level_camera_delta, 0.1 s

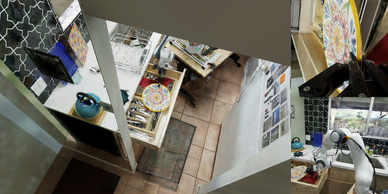R 109 1534 1030, -22 48 -85, -6 86 50, 8. Camera 1693, -1 86 51, 100 1 0

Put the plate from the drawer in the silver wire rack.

R497505500500500500492
